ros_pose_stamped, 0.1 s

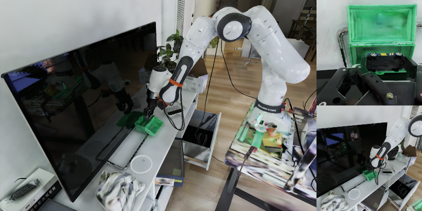R 593 257 614, 23 3 -97, -13 99 0, 67. Camera 12 960 1301, 49 -67 -56, -81 -58 0
pose: {position: {x: 0.5930, y: 0.2570, z: 0.6140}, orientation: {x: -0.066, y: 0.991, z: 0.010, w: 0.117}}
gripper: {position: 0.0671}

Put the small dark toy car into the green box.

pose: {position: {x: 0.6206, y: 0.2615, z: 0.5801}, orientation: {x: -0.067, y: 0.992, z: 0.005, w: 0.109}}
gripper: {position: 0.0264}
